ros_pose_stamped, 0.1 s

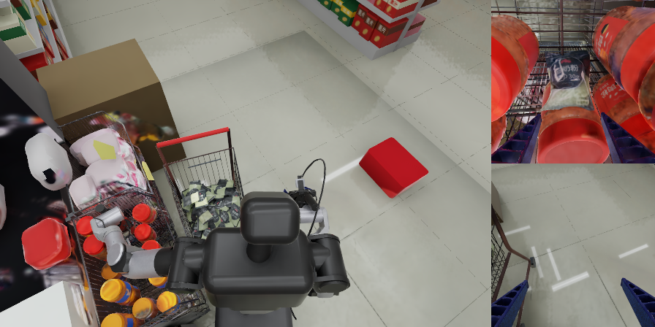R 434 -231 211, 79 10 -60, 13 -99 1, 103. L 242 667 114, 6 15 -99, -52 85 10, 68. Camera -167 39 1485, 51 -1 -86, -1 -100 0
right_pose: {position: {x: 0.4337, y: -0.2315, z: 0.2114}, orientation: {x: -0.893, y: -0.060, z: -0.445, w: 0.024}}
right_gripper: {position: 0.1034}
left_pose: {position: {x: 0.2417, y: 0.6667, z: 0.1136}, orientation: {x: -0.268, y: 0.960, z: 0.064, w: 0.048}}
left_gripper: {position: 0.0675}

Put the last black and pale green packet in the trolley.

left_pose: {position: {x: 0.2427, y: 0.6661, z: 0.1116}, orientation: {x: -0.268, y: 0.960, z: 0.063, w: 0.048}}
left_gripper: {position: 0.0714}
